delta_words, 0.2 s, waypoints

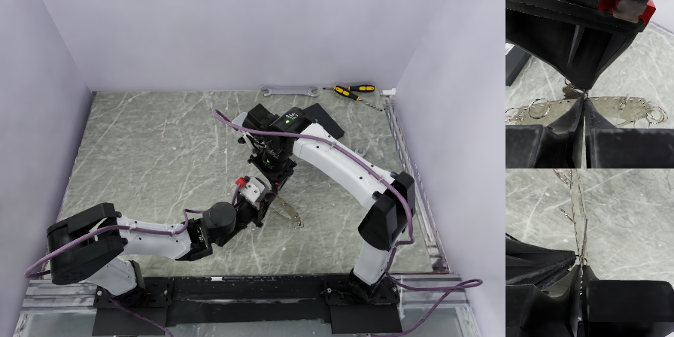R 77 766 411, -13 98 12, 71 1 70, 3. L 66 786 390, 71 8 70, 70 -10 -70, 2. Camera 957, 2 86 52, 100 -2 0

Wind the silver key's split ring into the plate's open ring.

R right 3 down 1 near 3 tipnear 1 tipright 1 close 3 L left 4 down 1 away 4 ccw 1 close 2
